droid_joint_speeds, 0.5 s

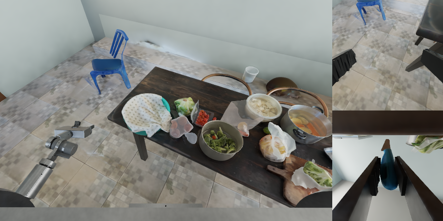R joints 55 -79 -71 -46 -131 75 -4, 134 -837 62, 76 -65 9, 65 76 0, 20. L joints 83 81 -92 -81 12 43 -18, 636 527 56, 74 -1 -67, -3 -100 -2, 96. Torso joints 184. Base. Camera 65 -1 920, 63 0 -77, 0 -100 0

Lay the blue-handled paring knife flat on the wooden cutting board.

[0.13, 0.04, -0.04, 0.27, -0.01, 0.11, 0.10, 0.81, 0.00, 0.00, 0.00, 0.00, 0.00, 0.00, 0.00, 0.00, 0.000, 0.000, 0.000, 0.000]
